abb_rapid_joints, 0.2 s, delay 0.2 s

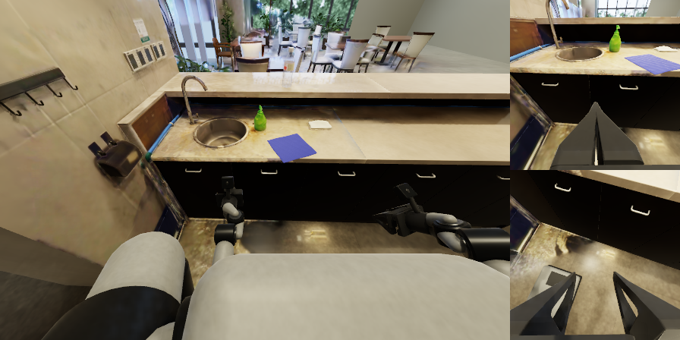R joints 53 42 62 -145 29 53 -47, 343 -381 121, 61 21 -76, 33 -95 0, 59. L joints 38 4 -6 -126 -9 12 1, 503 161 81, 97 4 -23, 4 -100 0, 0. Torso joints 720. Base. Camera 67 60 629, 70 0 -72, 0 -100 0
T_ROB_R: MoveAbsJ [53.0,42.3,61.9,-145.3,28.9,53.2,-46.9], vmax, fine, tool0;
T_ROB_R: g_MoveTo 58.6;
T_ROB_L: MoveAbsJ [38.3,4.1,-6.0,-125.7,-9.2,11.9,1.3], vmax, fine, tool0;
T_ROB_L: g_MoveTo 0.0;
Set_torso [720.0];
Set_base [0.0,0.0,0.0];

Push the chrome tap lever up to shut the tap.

T_ROB_R: g_MoveTo 57.9;
Set_base [15.5,9.7,0.0];
